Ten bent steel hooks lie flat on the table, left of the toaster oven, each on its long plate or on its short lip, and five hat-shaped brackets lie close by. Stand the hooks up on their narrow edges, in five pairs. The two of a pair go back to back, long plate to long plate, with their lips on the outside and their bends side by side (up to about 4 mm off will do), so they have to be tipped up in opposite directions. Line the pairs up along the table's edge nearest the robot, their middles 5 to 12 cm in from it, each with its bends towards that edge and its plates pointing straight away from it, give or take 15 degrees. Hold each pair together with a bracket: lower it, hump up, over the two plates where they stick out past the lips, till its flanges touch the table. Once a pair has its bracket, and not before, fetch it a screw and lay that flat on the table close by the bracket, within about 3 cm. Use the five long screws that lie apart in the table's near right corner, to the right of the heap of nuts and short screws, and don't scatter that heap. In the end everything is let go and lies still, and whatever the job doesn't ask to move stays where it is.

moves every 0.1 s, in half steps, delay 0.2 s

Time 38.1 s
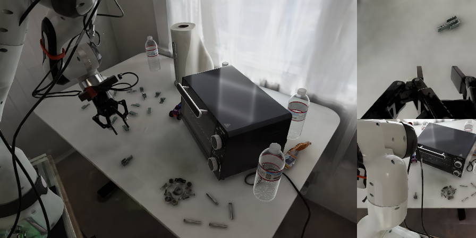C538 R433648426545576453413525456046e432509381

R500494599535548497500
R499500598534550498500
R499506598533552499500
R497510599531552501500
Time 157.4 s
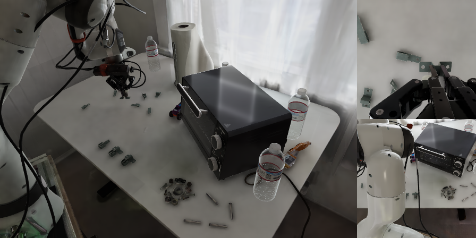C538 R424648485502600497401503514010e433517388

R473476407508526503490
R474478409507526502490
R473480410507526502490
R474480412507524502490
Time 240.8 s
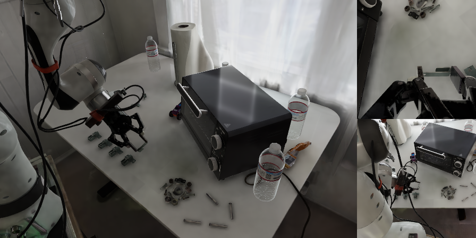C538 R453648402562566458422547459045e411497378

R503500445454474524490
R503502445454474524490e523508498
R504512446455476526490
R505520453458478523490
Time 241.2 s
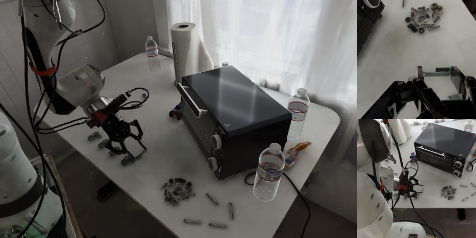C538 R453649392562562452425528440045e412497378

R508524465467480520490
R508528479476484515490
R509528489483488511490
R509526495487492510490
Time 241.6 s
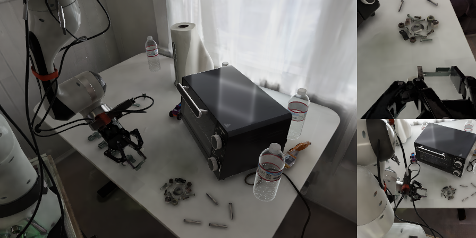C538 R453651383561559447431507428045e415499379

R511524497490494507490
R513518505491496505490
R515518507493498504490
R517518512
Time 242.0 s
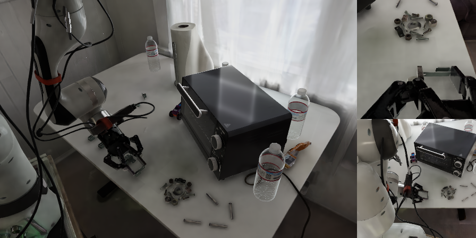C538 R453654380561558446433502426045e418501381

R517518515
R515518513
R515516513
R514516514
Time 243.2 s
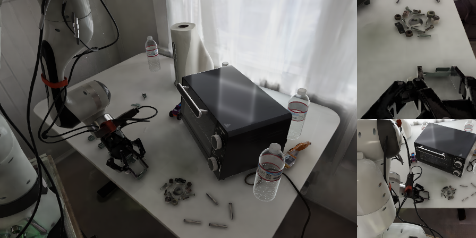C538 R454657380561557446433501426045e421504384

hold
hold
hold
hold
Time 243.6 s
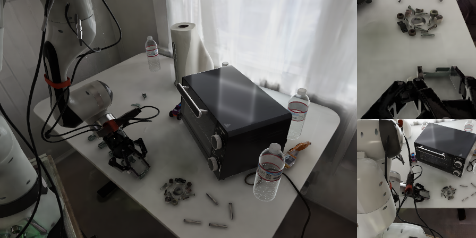C538 R455658381561557445433500426045e422505384

hold
hold
hold
hold
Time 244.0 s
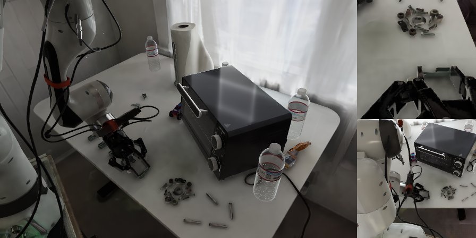C538 R455658381561558445433499425045e422505384

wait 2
R500498497500500500516
R500498497500500500516
R500498497500500500516
R500498497500500500511
hold
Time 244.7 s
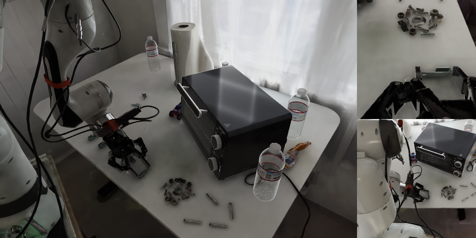C538 R455658381561558445433499425054e422505384

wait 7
R499496501
R497492503
R493486507
R486478511
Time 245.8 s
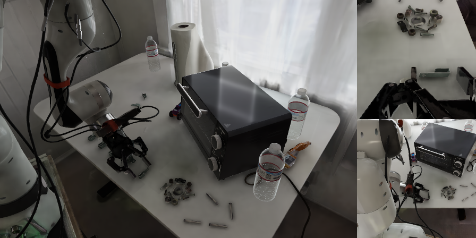C538 R455658381561557445433499425061e421505384

R478466521500500503500
R474456530497498506500
R473452547493492515500
R474452563488488525500
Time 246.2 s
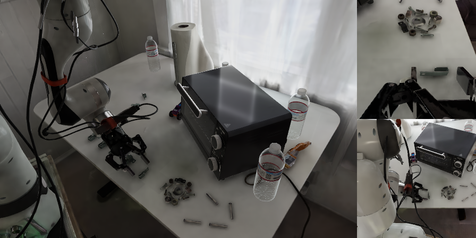C538 R454656383560558445434499425061e420503383

R478462573485482534500
R484472582483480541500
R486484587482478545500
R488494589483478549500
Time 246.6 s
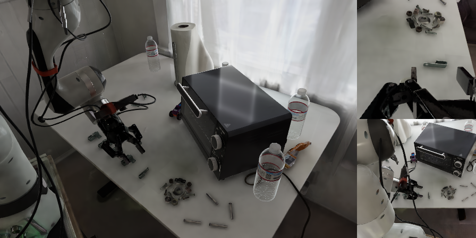C538 R450649391557561446440486421061e415498379

R488500592483478549500
R486504593486478549500
R482506594487476551500
R481510596487476551500
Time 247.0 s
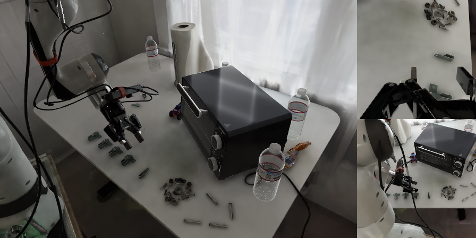C538 R449645402550567446455467417061e413497377

R481514596487476551500
R481516596487476551500
R479520594487474551500
R479520594486474552500
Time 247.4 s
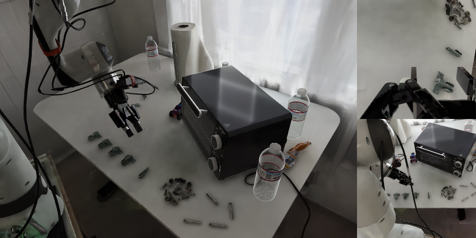C538 R447643415540575448479452415061e415498378

R478520593487474551500
R479520594487474551500
R479522594487472551500e564558538
R478524596489472552500e567564538
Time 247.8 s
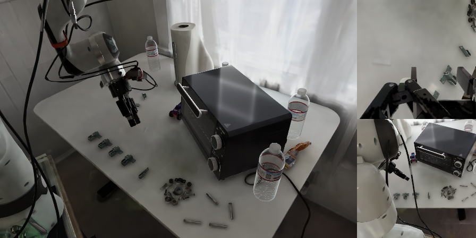C538 R446642427531580449504445416061e419501380

R476526597492472552500
R475528596492474552500
R475528596493472554500
R475530596494472552500
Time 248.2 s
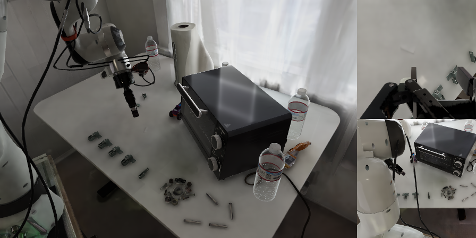C538 R445642439521584450530446422061e424506383

R473530597496472554500
R475532596496472554500
R472532595496472554500
R472534595497472552500
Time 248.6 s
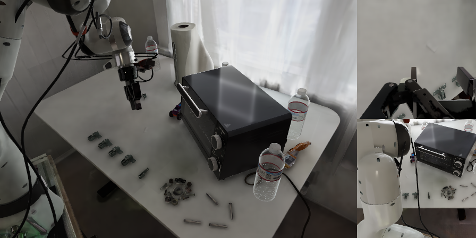C538 R443642449512586451551452428061e429512387

R472536595500472552500
R472538595500470552500
R472540595500470552500
R469540595500470552500
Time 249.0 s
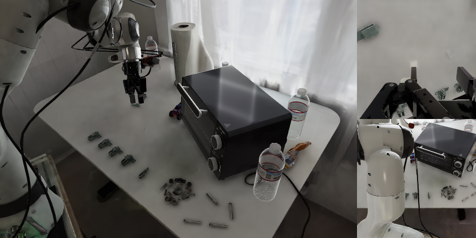C538 R442642461502588453571466439061e434521391

R468548594502472551500
R468554585503474547500e513634560
R471554571502480540500e510626551
R475560555499486531500
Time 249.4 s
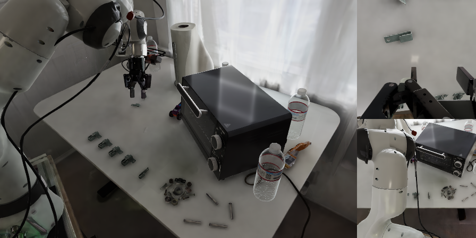C538 R441644473491588454587484452061e437532397

R483564541499490523500
R487562529497494517500
R485556519497496511500
R487548512496498507500e501570518
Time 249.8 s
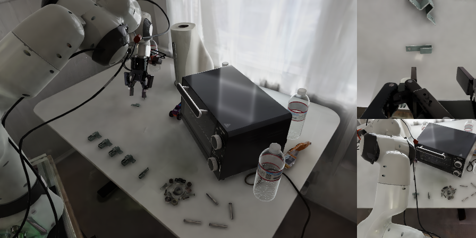C538 R439647480482588456591498460061e439543401

R487546507496498504500e504566516
R487546504496500504500
R487550501494504506500
R489550497493506504500
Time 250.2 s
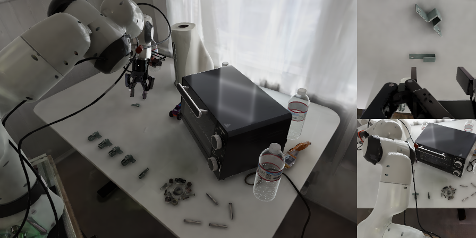C538 R439650483482588456593500463061e439548402

R487550495494506503500
R487544495494506503500e504550507
R486538497494506503500e503546506
R486534497494506503500
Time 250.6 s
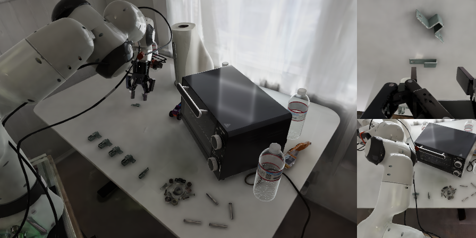C538 R439653483481588455593501463061e440551402

R487532495494508503500
R487532495493508501500
R486532494493508501500
R486530497494506500500
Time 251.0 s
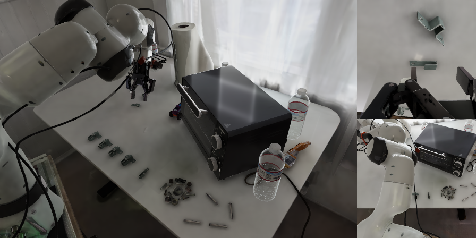C538 R439653483481588456593502464061e440553402

R490522498
R494512503
R498500504
R501492504
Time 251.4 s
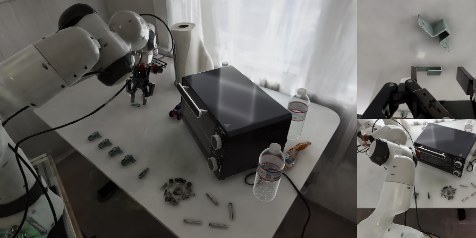C538 R437658482479586454592501461061e440556403

R503492503
R503494500
R503496497
R503498494
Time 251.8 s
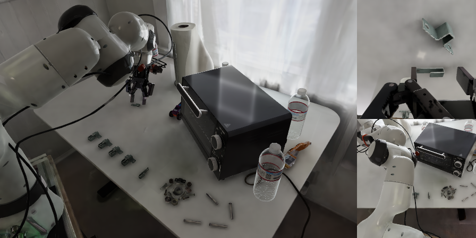C538 R437658483479586454592501460061e440557404

R503498494
R503498494
R503498494
R503498494
R503498494500498500460
R502500496500498500460
R500500494500498500460
R500500494500500500460
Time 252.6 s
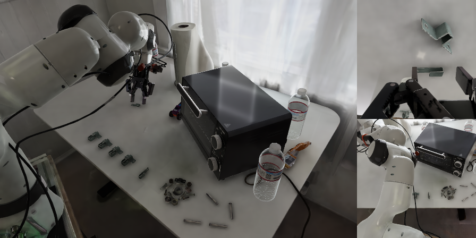C538 R437657483479586454592501460054e440557404

R500500497500500500460
R500500500501500501469
R500500500501500501478
R499500501501500501480
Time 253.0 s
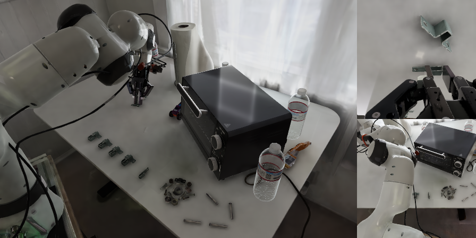C538 R438657482480586453592500461021e440556403

R497502503501500501480
R498502504501500501480
R497502506
R497502506
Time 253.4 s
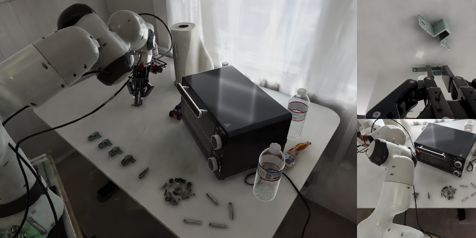C538 R438657482480586453592500461020e440556403

R497502506
R497502506
R498500504
R498500504
hold
R497500503
R497496503e507512496
R497490503e510512493
R499474496499502499490
R502462484496506496490
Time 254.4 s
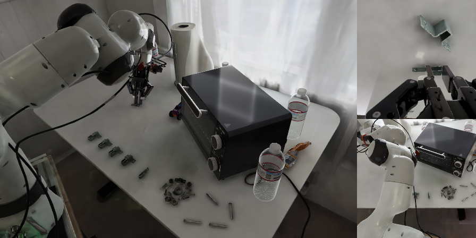C538 R437656483480587454592501462020e440556403

R507454461490514484490
R510450441488522473490
R512456420487528460490
R512462408486532453490
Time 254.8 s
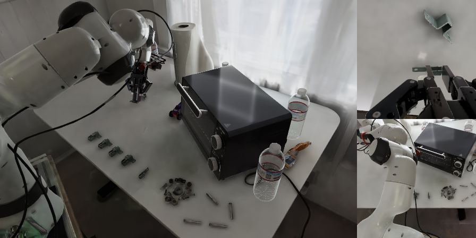C538 R437652483479587455591500459020e442554401

R512472403487534449490
R511480404490534446490
R511484404492534445490
R514486404493534443490e510424446
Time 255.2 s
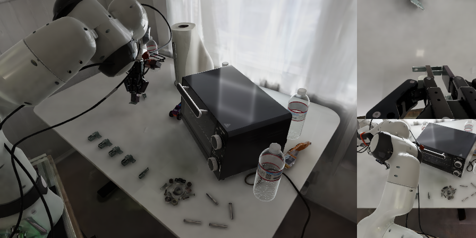C538 R437647471488586451580479444020e445544395

R517486407496532443490e503424451
R516486410497532442490
R516486413500532442490
R516484416503532442490
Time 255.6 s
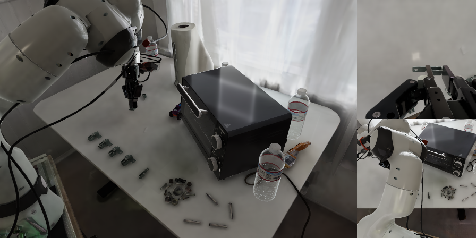C538 R437647458500585447563459434020e447535389

R518484417504532441490
R519484418506530442490
R520484420507530441490
R522484421509530439490
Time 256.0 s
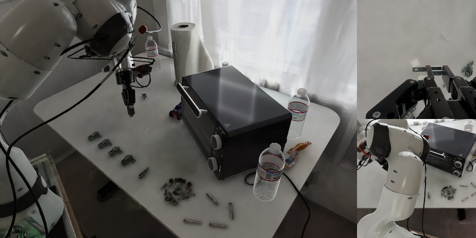C538 R437647446511583445540445426020e445527384

R520486423511528439490
R520486426511528439490
R520486426513526441490
R520488428516526441490
